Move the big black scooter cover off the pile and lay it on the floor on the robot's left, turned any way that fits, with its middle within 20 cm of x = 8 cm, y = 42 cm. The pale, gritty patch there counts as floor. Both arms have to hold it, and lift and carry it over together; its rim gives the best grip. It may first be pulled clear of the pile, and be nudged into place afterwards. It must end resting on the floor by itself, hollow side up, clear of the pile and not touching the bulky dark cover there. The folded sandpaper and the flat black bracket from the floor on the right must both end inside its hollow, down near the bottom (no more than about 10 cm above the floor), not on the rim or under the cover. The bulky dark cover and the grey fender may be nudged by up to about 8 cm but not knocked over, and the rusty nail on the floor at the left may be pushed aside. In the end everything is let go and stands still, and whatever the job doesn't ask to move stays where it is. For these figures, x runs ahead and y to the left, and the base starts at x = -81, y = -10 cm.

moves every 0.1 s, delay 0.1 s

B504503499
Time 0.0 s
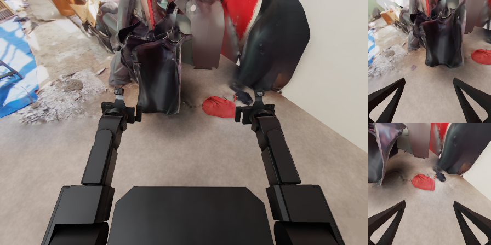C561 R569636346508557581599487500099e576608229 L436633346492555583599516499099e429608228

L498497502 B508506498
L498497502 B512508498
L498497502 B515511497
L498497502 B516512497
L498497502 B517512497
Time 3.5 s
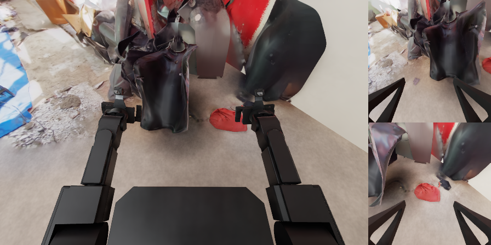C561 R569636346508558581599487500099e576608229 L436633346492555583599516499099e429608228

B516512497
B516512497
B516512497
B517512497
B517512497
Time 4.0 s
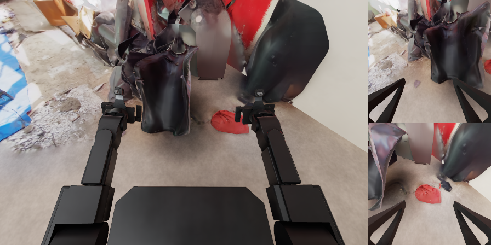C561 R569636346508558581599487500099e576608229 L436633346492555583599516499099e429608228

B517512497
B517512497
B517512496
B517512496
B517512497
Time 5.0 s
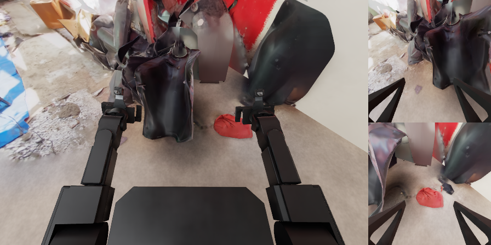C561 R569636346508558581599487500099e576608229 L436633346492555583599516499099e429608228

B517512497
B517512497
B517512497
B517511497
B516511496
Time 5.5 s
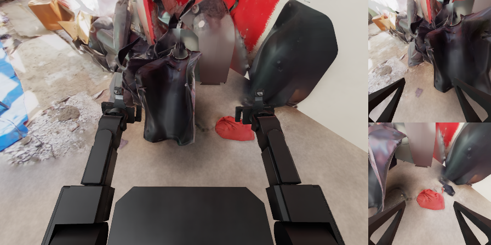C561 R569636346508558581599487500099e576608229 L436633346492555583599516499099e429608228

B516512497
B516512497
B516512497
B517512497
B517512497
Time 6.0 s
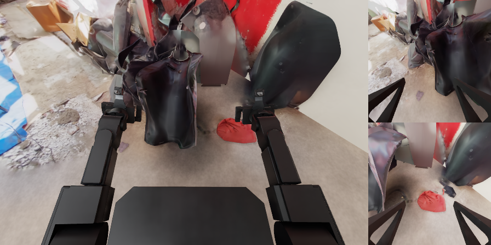C561 R569636346508558581599487500099e576608229 L436633346492555583599516499099e429608228

B517512496
B517512496
B517512497
B517512497
B517512497
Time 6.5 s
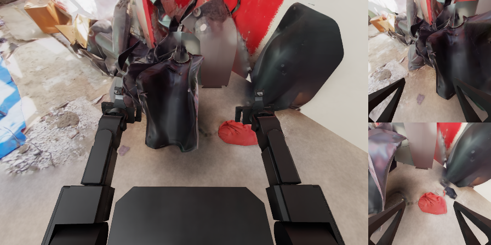C561 R569636346508558581599487500099e576608229 L436633346492555583599516499099e429608228

B516512497
B516512497
B516512497
B516512497
B517512497
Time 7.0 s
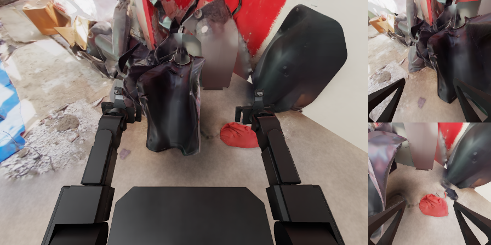C561 R569636346508558581599487500099e576608229 L436633346492555583599516499099e429608228

B517512497
B517512497
B517512497
B517512496
B516512496
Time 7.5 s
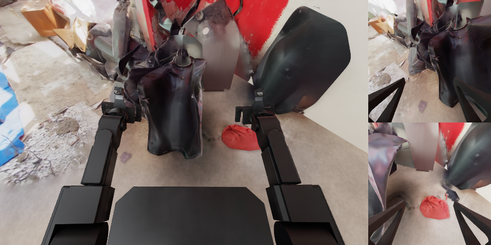C561 R569636346508558581599487500099e576608229 L436633346492555583599516499099e429608228

B516512497
B516512497
B516512497
B517512497
B517512497
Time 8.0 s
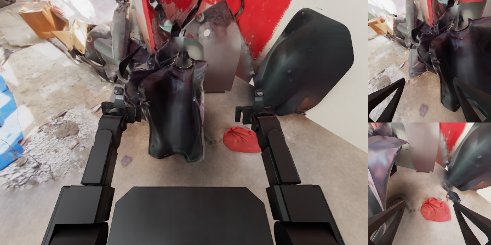C561 R569636346508558581599487500099e576608229 L436633346492555583599516499099e429608228

B517512497
B517512496
B517512497
B516512497
B516512497
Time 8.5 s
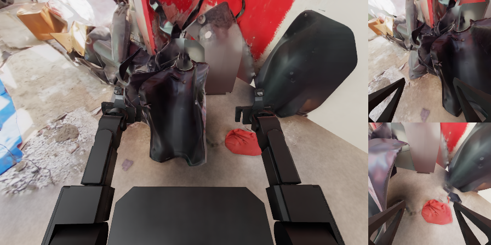C561 R569636346508558581599487500099e576608229 L436633346492555583599516499099e429608228

B516512497
B517512497
B517512497
B517512497
B517512496
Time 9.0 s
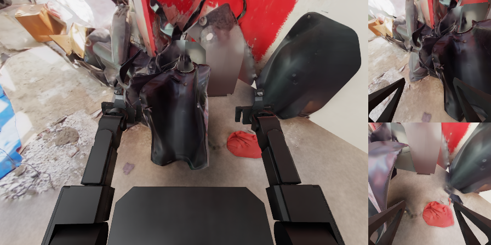C561 R569636346508558581599487500099e576608229 L436633346492555583599516499099e429608228

B517512497
B516512497
B516512497
B516512497
B516512497
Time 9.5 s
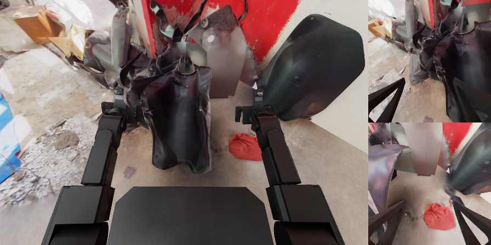C561 R569636346508558581599487500099e576608229 L436633346492555583599516499099e429608228

B517512496
B517512496
B517512497
B517512497
B512509498
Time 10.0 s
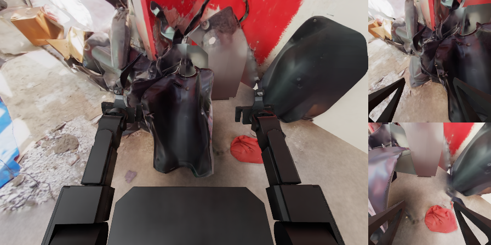C561 R569636346508558581599487500099e576608229 L436633346492555583599516499099e429608228

B508506499
B504503499
hold
hold
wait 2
R497496500500499502472 L499504496498501500481
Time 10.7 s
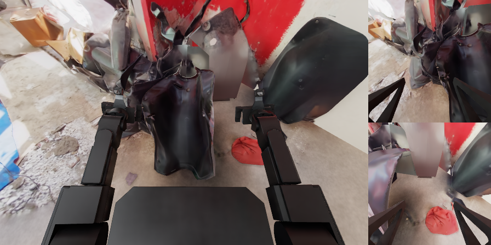C561 R569636346508558581599487500099e576608229 L436633346492555583599516499099e429608228

R495492500500499505472 L497507492496502501481
R489478500501498511484 L492513481491504502489
R486465500502498515500 L488519471486506502500
R478448501504497520500 L484529457481508503500
R471440500504495525500 L482533451478510504500
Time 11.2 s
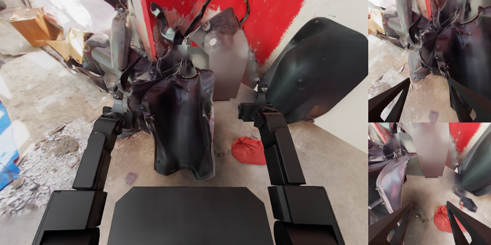C561 R564629344494560580600505504069e575609229 L434639338496567574598517489078e424606225

R469433501505495526500 L481535448476511504500
R472430504506496526500 L480535449476510504500
R471429505506496527500 L482535449476510504500
R472431503505496527500 L482539447474511503500
R477441502505497522500 L480541445473511503500
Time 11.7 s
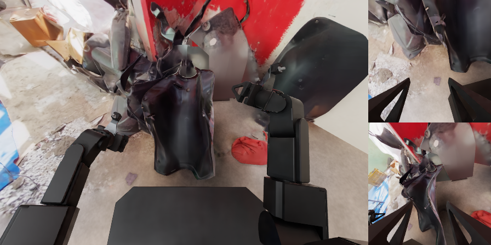C561 R547602343459547578585551514069e567610233 L426654313503591541592514464078e410600217

R481450502505498518500 L478541445474510504500
R488467501503499513500e497499511 L482535452478508504500
R493476502503500508500e506498508 L486531458481506503500
R496487500 L491521472487504501500
R499491501 L492514481491502501500
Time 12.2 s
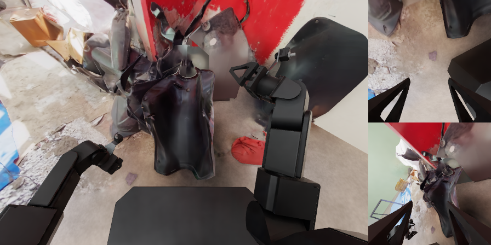C561 R539587343446533578568571517069e561610237 L419669292501600506584503446078e402595217

R499493502 L495507490495500500500
R499493502e507499504 L498505495
R499493502e507499504 L499503498
R500495501 L499503498
R500498500 L499502497
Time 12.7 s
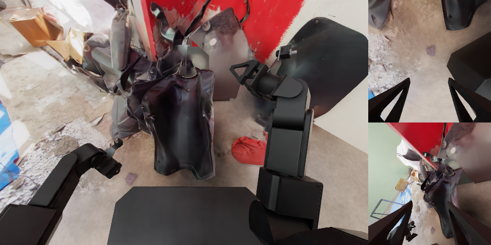C561 R539585343446532578569570518069e563610238 L417671288500600500584500445078e402595217

R500499500 L499502497
L499502498
L499501499
hold
hold
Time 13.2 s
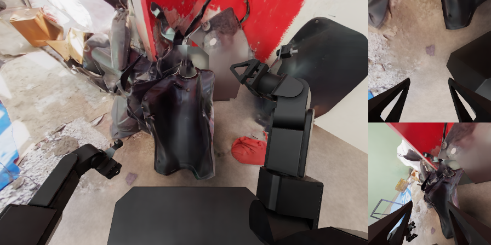C561 R539584343446531578568570519069e563610238 L417672288500600499584499446078e401595217

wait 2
R500508500e501507501 L500507500e500507500
R500515500e501514501 L500515500e500514500
R500522500e500521501 L500521500e500521500
R500527500e500527501 L500527500e500527500
R500532500e500531501 L500531501e500531500
R500535500e500535501 L500535501e500535500
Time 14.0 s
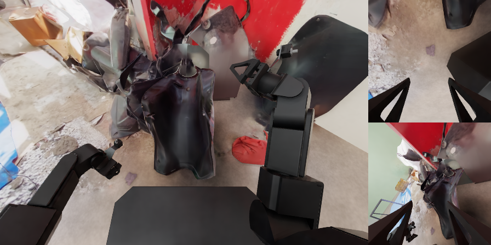C561 R539584343446531578568570519070e563609238 L417672287500600499584499446078e401595217

R500540499e500539500 L500538500e500539500
R501545499e500543501 L500539501e499542500
R501549499497500500500e500546502 L504539503e499546500
R501552498496500500500e500550502 L502539503e497548499
R502553497495501501500e500554502 L501538503e494551497
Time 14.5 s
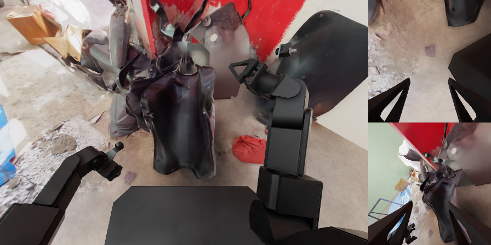C561 R538584344446529579569569522070e563610238 L417677286501600498583499445078e403596218

R503555496495501501500e500558503 L501538503e492553497
R503555496496501501500e500562504 L502538503e490556495
R503555496496501501500e501565506 L502539502e489559494
R502548496496501501500e502562508 L502532502e487554493
R502540496496501501500e502559510 L502525503e484550492
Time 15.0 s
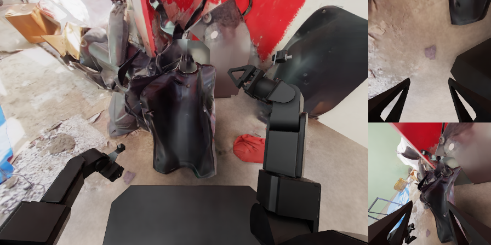C561 R539589344446529579569569522070e563610236 L417681286501600498584499445078e405597219

R502540496496501501500e502562511 L502527504e483553492
R501537496e502559511 L503525505e484550492
R501541496e501563511 L501528504e484554492
R500537496e501560511 L501525504e484551492
R501542496e502564511 L502529504e483555492
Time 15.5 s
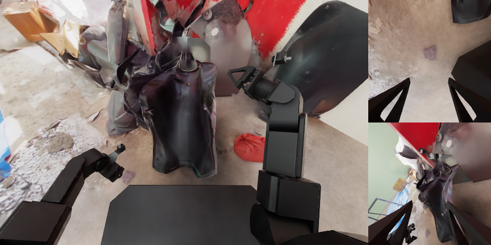C561 R539590345446530579569569521070e563610236 L417681286501600498584498445078e405598219

R501538496e502561511 L501526504e483552492
R501536496e502558511 L501523504e483549492
R501539496e502562511 L502527504e483553492
R500536496e501559511 L502525504e484550492
R500541496e501563511 L502529504e484554492
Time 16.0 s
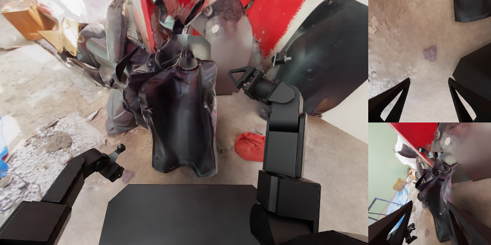C561 R539590344446530579569569520070e563610236 L417681286501600498584498445078e405598219

R500537496e502560511 L502526504e484551492
R501542496e502564511 L502529504e483555492
R501538496e502561511 L501526504e483552492
R501536496e501558511 L501523503e483549492
R501539496e502562511 L501527503e483553491
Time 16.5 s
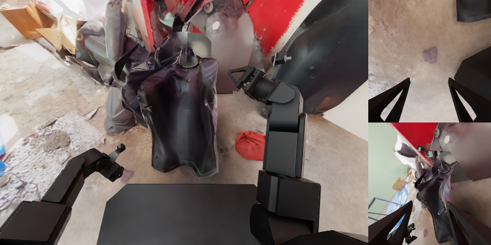C561 R539590344446530579569569521070e563610236 L417681286501600498584498445078e405598219

R501536497e502559511 L502525504e484550492
R501541496e502563511 L502529503e484554491
R500537496e501560511 L502526503e484551492
R500542496e501564511 L501530503e483555491
R501538496e502561511 L501527503e483552492
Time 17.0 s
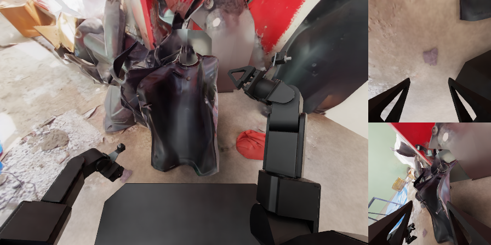C561 R539590344446530579569569521070e563610236 L417681287501600498584498446078e405598219

R501535496e502558512 L501523502e483549491
R501533496e502556511 L502521503e483547491
R500531497e501554511 L503520504e484545491
R501528497e501552511 L500519504e484543492
R500527497e501551511 L500520503e485542493
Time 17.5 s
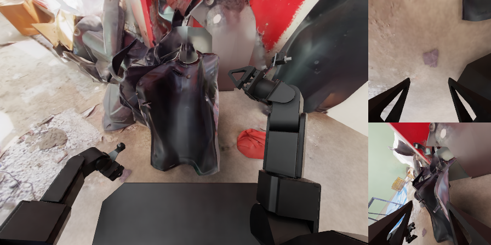C561 R539590344446531579569570519070e563610236 L417680287501600498584498446078e405597219

R500527497e501549510 L501521502e486541493
R500526498e501547510 L502521500e487539493
R499525498e501545510 L502521500e488538493
R499524499e500543510 L501522499e489537493
R498523500e500541510 L501522500e490535494
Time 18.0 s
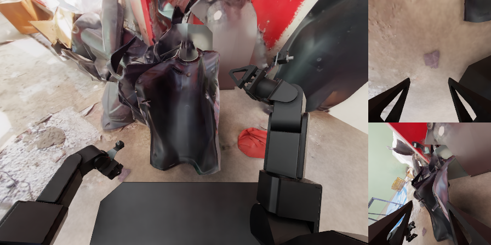C561 R540589343447532578569570518070e563610236 L417677288501600499584499446078e404596219

R498522500e500539509 L501522499e491534494
R498522500e500537508 L502522499e492533495
R498522500e500535507 L502521499e493531495
R499522500e500533506 L502521499e494530496
R499523499e500532505 L501521500e495529496
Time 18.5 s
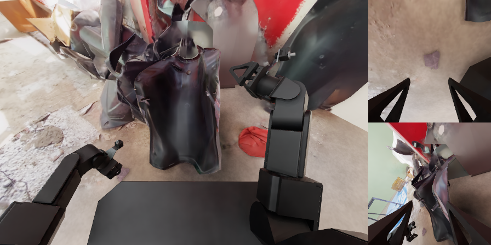C561 R539586343446531578568571518070e563610237 L417674288501600499584499446078e402596218

R500523500e500530504 L502522500e496528497
R500523500e500528503 L502522500e497526497
R500522500e500526502 L501522499e498525497
R500522500e500524501 L501522499e499524497
R500523500e500523500 L502521499e500522498
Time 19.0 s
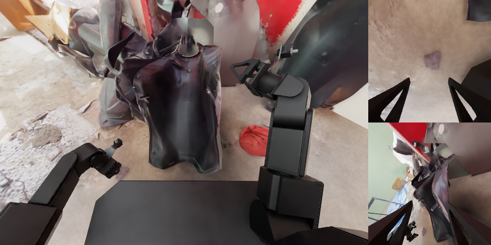C561 R539584343446531578568571519070e563609239 L417672288500600499584499446078e401595218

R500520500e500520500 L502518499e500519498
R500518500e500517500 L502515499e500516498
R500515500e500514500 L502513499e500513498
R501512500e500511500 L502510499e500510498
R501509500e500508500 L501507499e500508498
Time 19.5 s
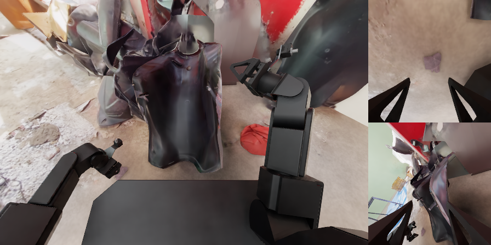C561 R539584343446531578568571519070e563609239 L417672288500600499584499446078e401595218

R501507500 L501504499
R501506500 L501503499
R501506500 L501503499
R501506499 L501502498
R501506499 L501502498
R501505499 L501502499
R501505499 L501502499
R501504499
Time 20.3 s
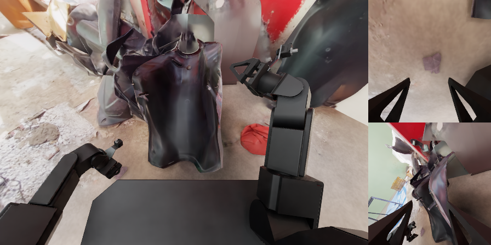C561 R539584343446531578568571519070e563609239 L417672288501600499584499445078e401595218

R500503500
R500502500
R500502500
R500502500
R500502500
R500502500
R500502500
R500502500
R500502500
R500502500
hold
L500503501
L501506501
L503513500
L505517501
L506526500
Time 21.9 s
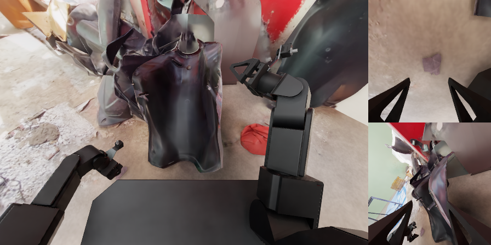C561 R539584343446531578568571519070e563609239 L418675287500600500584499446078e403596218

L505530503
L502527503
L500524501
L499516501
L500510502
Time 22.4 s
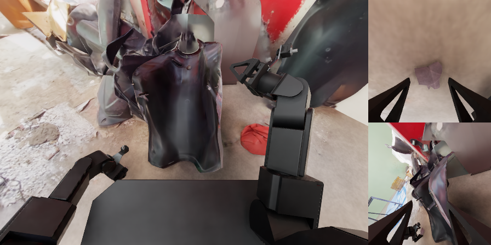C561 R539584343446531578568571519070e563609239 L419687287501600499584499446078e406598222

L500504504500500500495
L500501505501500500495
L501500506501500500492
L501499505500501500492
L501499505500501500492
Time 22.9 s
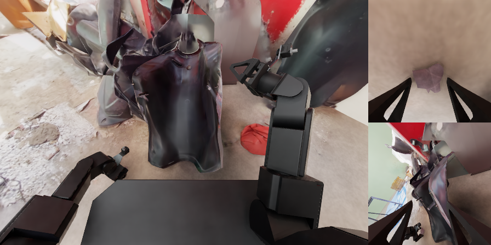C561 R539584343446531578568571519070e563609239 L419689286501600499584499446070e406598223

L500499505501500500492
L500500504501500500492
L500501501500500500492
L500501501500500500492
L500501501500500500492
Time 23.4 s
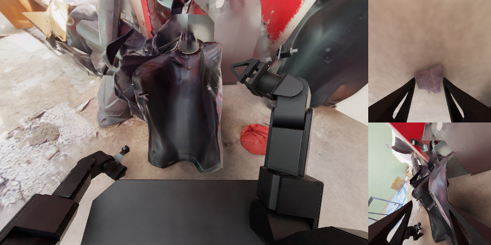C561 R539584343446531578568571519070e563609239 L419689287501600499584499446055e406598224

L500501500500500500492
L500501500500500500492
L500501500500500500495
L500501500500500500495
L499501500500500500506
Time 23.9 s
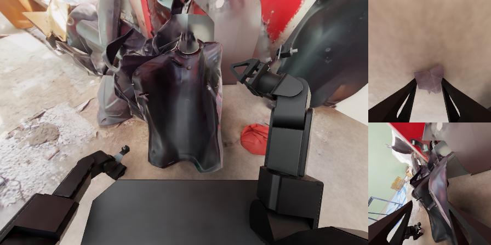C561 R539584343446531578568571519070e563609239 L419689287501600499584499446050e406598224

L499501500
L499501500
L499501499
L499497499
L499493500
L500482500
Re509500500 L501472503
Re511500500 L499460502
L499453501
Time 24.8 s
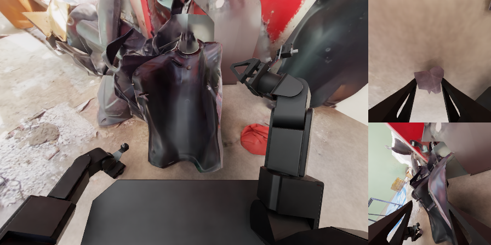C561 R539584344447531579569571518070e564609238 L420682288500600497584498446050e405597222

L507445515506502499500
L514440527510503497500
L526451542514505494500
L530464550516506494500
Re509500500 L535473557516506494500
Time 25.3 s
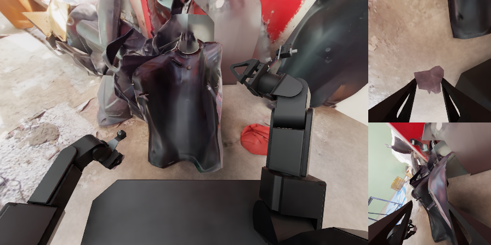C561 R539585343446532578569570519070e566609238 L425660297504600508582501443050e403596219

Re509500500 L543476556516507493500e511506533
R502502499 L544479551515507493500e513506532
L541480548514506494500
L544481545512505495500
L548482542511505495500
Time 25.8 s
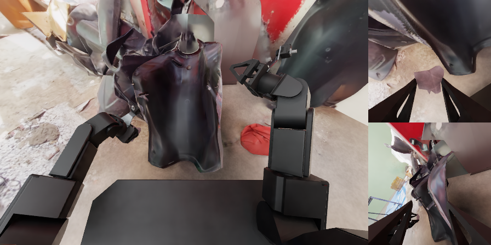C561 R539585343446532578569570519070e567609238 L444649324517593533576508436050e409599235

R499501502 L550480541511505495500
R498501504 L549480538510504495500
R495504508 L551479537509504495500
R492506512 L552479536509504495500
R489511518500499500500 L552482538509504495500
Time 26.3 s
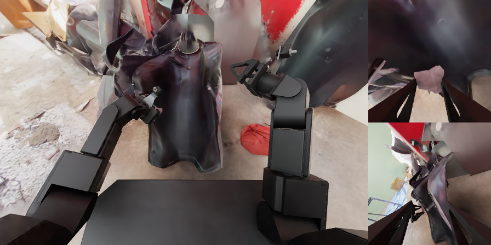C561 R539586344447531579569570518070e567609239 L468638343528584547572514432050e422600250

R487510524e501497517 L551485538508504496500
R482509530501499501500e499495525 L547500542505503497500
R479509533 L544511545504502498500
R481511531 L533524540
R480508528 L525531533
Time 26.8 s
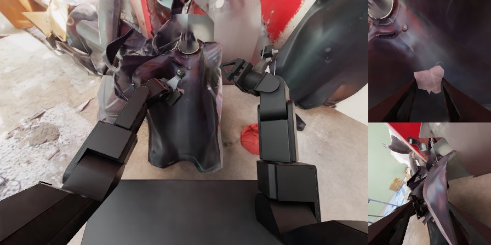C561 R533592355447531579569570519070e567607245 L491634365536574557570520431050e436595269

R483505523 L515532525496500501500
R486503520 L511528519496499501500
R490501515 L506520512497499502500
R492499511e505496512 L506515505497500501500
R495496508e506497509 L503509501
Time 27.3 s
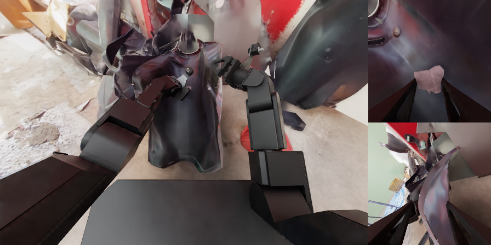C561 R528595362446531579568571518070e564606251 L498643377535575556570519431050e446586284

R496495506 L501505500
R503495506
R502495506 L502500500
R502495506 L503499501
R501496505 L503499501
